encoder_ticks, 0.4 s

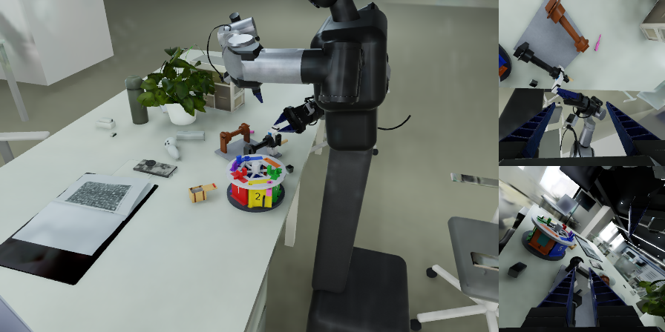R joints 20 -23 -5 -87 -125 76 110, 235 -158 145, 48 88 0, 66 -36 65, 28. L joints -95 18 -62 -71 99 76 0, 317 -180 276, -14 -39 -91, 33 -89 32, 102. Camera -52 1177 834, 25 -80 -54, -96 -29 0
2274,1785,1988,1053,631,2908,3301,28,966,2251,1337,1242,3172,2918,2045,102

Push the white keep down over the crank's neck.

2257,1790,1991,1091,632,2916,3280,14,966,2251,1337,1242,3172,2918,2045,103
